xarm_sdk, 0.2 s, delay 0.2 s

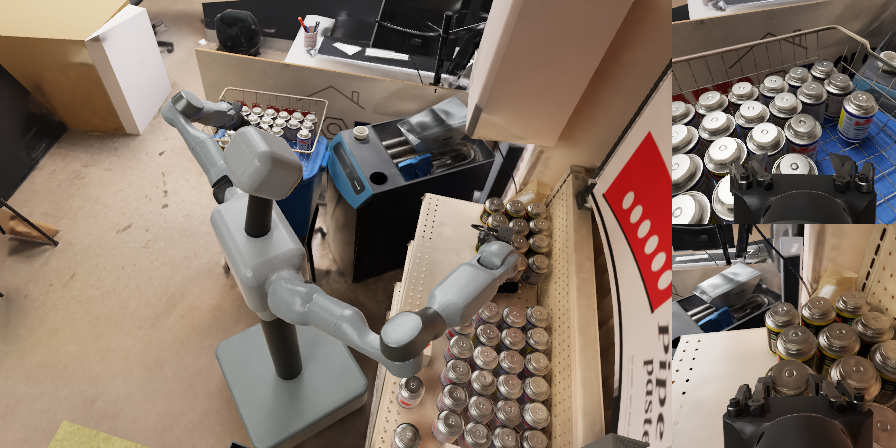R 661 -281 107, 58 51 -64, 65 -76 -1, 44. L 308 823 -150, 62 29 -73, 44 -90 2, 79. Camera -179 -770 1267, 29 53 -80, 87 -49 0
right.set_servo_cartesian([660.9, -281.1, 106.9, -179.1, -50.6, 40.0])
right.set_gripper_position(419)
left.set_servo_cartesian([307.6, 823.0, -149.5, 178.2, -43.2, 27.6])
left.set_gripper_position(751)

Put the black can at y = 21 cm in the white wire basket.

right.set_servo_cartesian([612.0, -207.4, 145.2, -179.7, -51.9, 49.0])
right.set_gripper_position(0)
left.set_servo_cartesian([319.2, 766.9, -38.5, 178.6, -43.6, 18.1])
left.set_gripper_position(754)
